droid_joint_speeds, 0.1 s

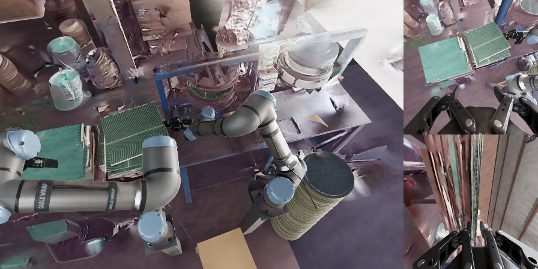R joints -54 -132 -96 -133 -126 89, 607 156 110, 32 95 0, 0 0 100, 29. L joints -6 -76 -77 -121 72 102, 247 608 515, 30 -10 -95, -30 -95 0, 88. Camera -231 138 1261, 52 -13 -85, -26 -97 0

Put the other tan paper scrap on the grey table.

[0.32, 0.51, -0.54, -0.20, 0.95, -0.04, 0.68, 0.00, 0.00, 0.00, 0.00, 0.00, 0.00, 0.00]
